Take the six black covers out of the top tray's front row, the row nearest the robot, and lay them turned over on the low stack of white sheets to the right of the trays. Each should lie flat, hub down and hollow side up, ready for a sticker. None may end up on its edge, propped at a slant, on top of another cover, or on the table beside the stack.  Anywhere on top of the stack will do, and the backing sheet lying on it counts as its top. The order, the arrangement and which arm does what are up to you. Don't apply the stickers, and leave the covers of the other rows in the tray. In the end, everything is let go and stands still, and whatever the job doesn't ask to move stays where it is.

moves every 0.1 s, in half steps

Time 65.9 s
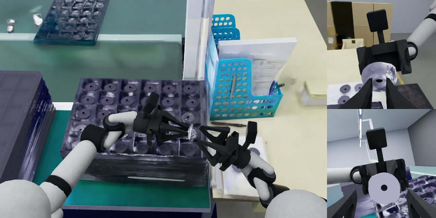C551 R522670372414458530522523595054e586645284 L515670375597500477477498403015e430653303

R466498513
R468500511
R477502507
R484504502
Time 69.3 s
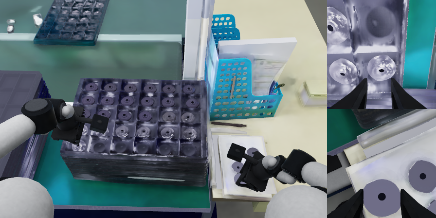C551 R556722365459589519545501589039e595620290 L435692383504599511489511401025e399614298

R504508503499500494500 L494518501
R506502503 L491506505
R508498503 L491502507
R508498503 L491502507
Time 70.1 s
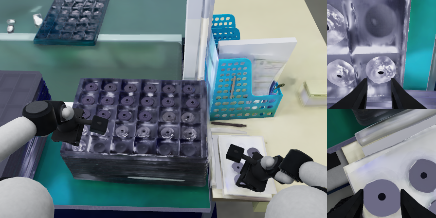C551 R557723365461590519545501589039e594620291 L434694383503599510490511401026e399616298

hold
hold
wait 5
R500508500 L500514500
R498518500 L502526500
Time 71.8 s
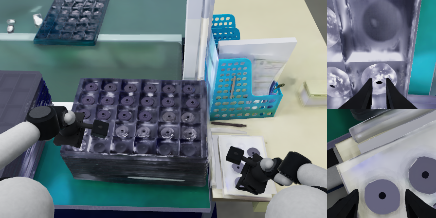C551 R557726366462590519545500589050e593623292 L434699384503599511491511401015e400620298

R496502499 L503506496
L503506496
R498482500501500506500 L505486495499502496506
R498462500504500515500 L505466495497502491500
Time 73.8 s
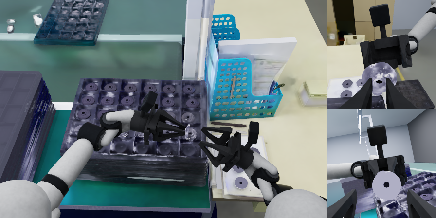C551 R523670371413460530522523595054e587643284 L514671376598503478479498402015e429653303

R491494507503502507500 L513494494499502492500
R501498504 L505496495
R504498503 L503500496
L503500496
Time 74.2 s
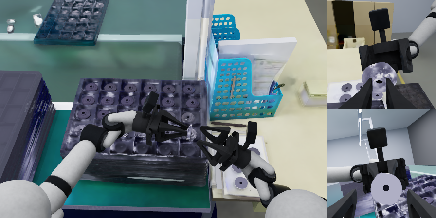C551 R522670372414459530523522595054e586644284 L515670375598501478478498402015e430653303

L503496496
L503498496
hold
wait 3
R487500506
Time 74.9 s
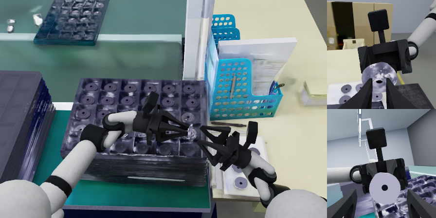C551 R522670372414458530523522595054e586645284 L515670375597500478478498403015e430653303

R472500514
R465498515
R466500511
R479498507
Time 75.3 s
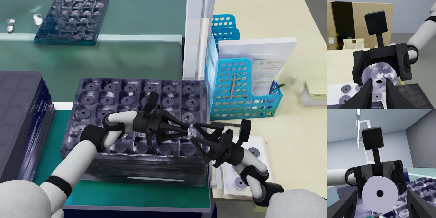C551 R518669375415457531524522595054e583647286 L515670375597500478478498403015e430653303

R484500502
R488504500498498500480 Le493492505
R490502499498498500480 Le493492505
R494502499498498498489
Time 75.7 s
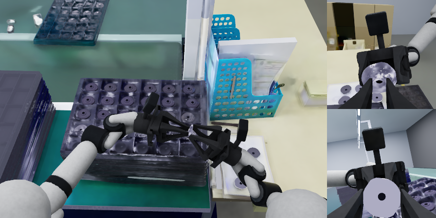C551 R517670375415457531523522595039e583647286 L516671375598499478478497402015e430653304

R494500501498498498495
R494500501498498498495
R496500501498498498495
R498500502498500500505 L500498498502500502514
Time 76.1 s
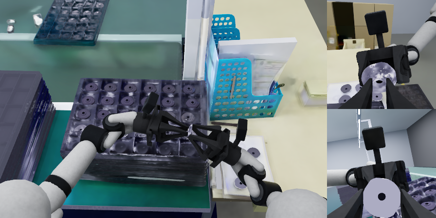C551 R516670375415458531523523595039e583647287 L515671375598500478478497402017e430653304

L500498498500500500508
hold
hold
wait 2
R515502494499500494500 L496500501
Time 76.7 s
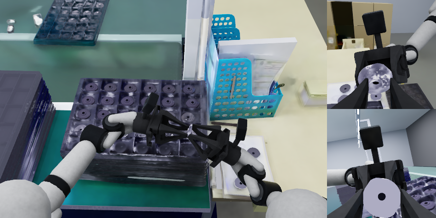C551 R516670375415458531523523594039e584645286 L515670375597500478478498403023e429653303

R532502491498500486500 L493500503
R565510486493500469500 L487502504
R586512483490500456500 L481500505
R608524482489500442500 L472500508502500502504
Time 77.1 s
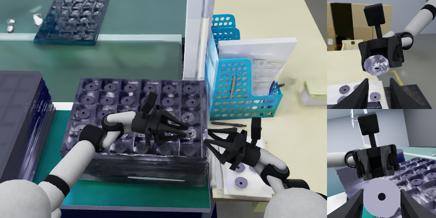C551 R529673372408481533529523593039e593633284 L514670375597499477477498403023e429652303

R616534481488500435500 L468502511
R614546479486500433500 L468500511
R610554480486498433500 L468498509
R598566482484498435500 L468498509500498500540e481482505
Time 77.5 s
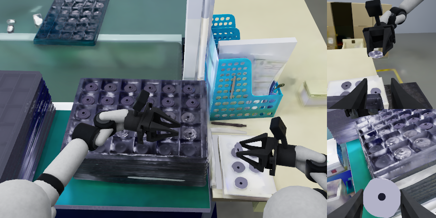C551 R551683368410529532538518591039e600615281 L508669376597499477477498403032e427651304

R593574488486500435500 L468498509500498500540e481480507
R580590490486500435500 L468500509502500502530
R570600490486500435500 L470498510502500502511
R547602495487500439500 L471498508
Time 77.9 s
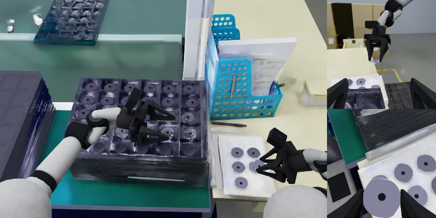C551 R568703365435571526545508589039e600611283 L504669377597500477477498403068e424648305

R527600498486498443500 L468496509
R510584501490498458500 L474498508
R501568504494498471500 L479498507e487482506
R499546504495500481500 L485498506e489482508
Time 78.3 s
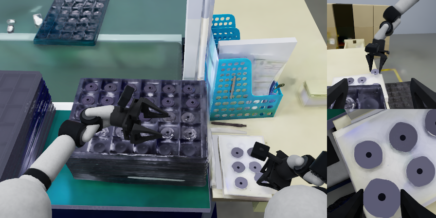C551 R571720364458589520546502589039e597616287 L500668378597499477477498403068e423647305

R496528501498500490500 L489500506
R497510506 L493502503
R501504504 L496504499
R502502500 L496504501
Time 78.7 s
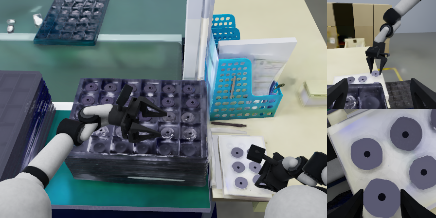C551 R571722365461590519546501589039e596618288 L499667379597500477477498403068e422645305

L496504499
hold
hold
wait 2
R498510502
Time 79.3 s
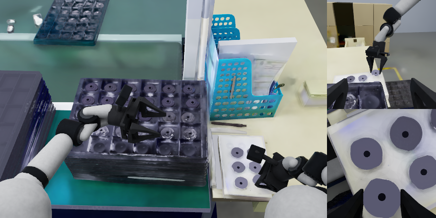C551 R571722365461590519546501589039e596619288 L498668379597500477477498403068e422645305

R498520500
R496522499
R494522499
R496516499
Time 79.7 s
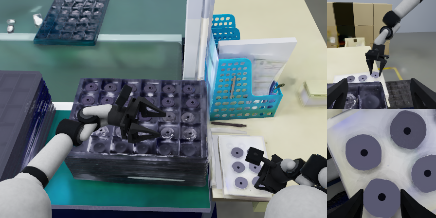C551 R571726365462590519546501589039e595621289 L498668379597500477477498403068e422645305

R496508499
R498502502500500500514
R500500502500500500511
R500500502500500500507
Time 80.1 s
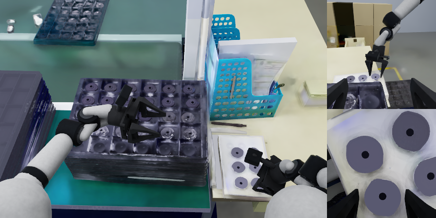C551 R570727365462590519545501589050e595622290 L498668379597500477477498403068e422645305

hold
hold
hold
R500484498
R501470496
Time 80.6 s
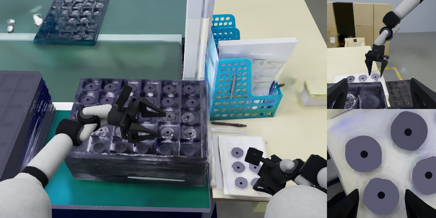C551 R571726365462590519546500589050e595620289 L498668379597500477477498403068e422645305

R508440487500500500520
R515416482500500500520
R528406478500500498511
R533408471
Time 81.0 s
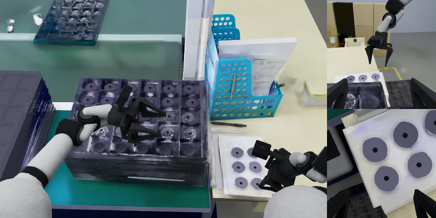C551 R572712362461590519545500589069e599610285 L498668379597500477477498403068e422645305

R525434469
R520456475
R508478485
R497492491
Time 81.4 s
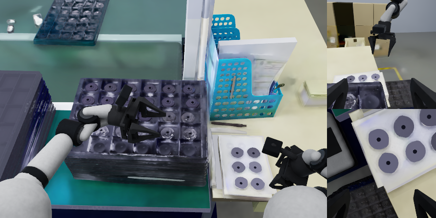C551 R577703358463591520545499589069e601600280 L498668379597500477477498403068e422645305

R495498495
R495498495
R495498495
R495498495
R497498495
